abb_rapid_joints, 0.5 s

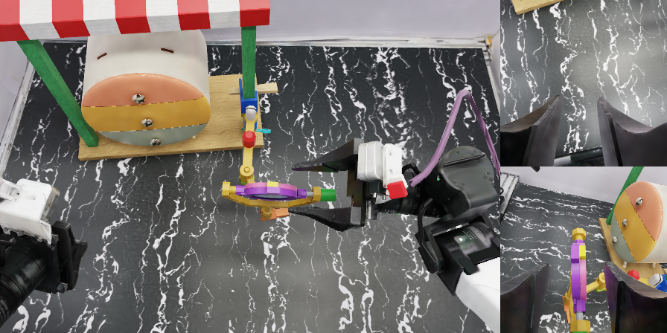R joints 20 65 42 26 -66 -11, 241 -55 293, 7 100 1, 96 -6 26, 56. L joints -1 31 55 -59 10 6, 171 277 236, 81 -17 -56, -21 -98 1, 36. Camera -7 10 853, 44 1 -90, 3 -100 0
T_ROB_R: MoveAbsJ [19.7,65.2,42.1,26.1,-66.2,-10.9], vmax, fine, tool0;
T_ROB_R: g_MoveTo 56.1;
T_ROB_L: MoveAbsJ [-0.7,31.1,54.6,-58.9,9.6,6.3], vmax, fine, tool0;
T_ROB_L: g_MoveTo 36.0;

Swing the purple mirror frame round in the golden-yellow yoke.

T_ROB_R: MoveAbsJ [21.2,71.1,40.0,36.1,-66.7,-9.4], vmax, fine, tool0;
T_ROB_R: g_MoveTo 55.8;
T_ROB_L: MoveAbsJ [-0.7,31.1,54.6,-58.6,9.6,6.3], vmax, fine, tool0;
T_ROB_L: g_MoveTo 35.6;
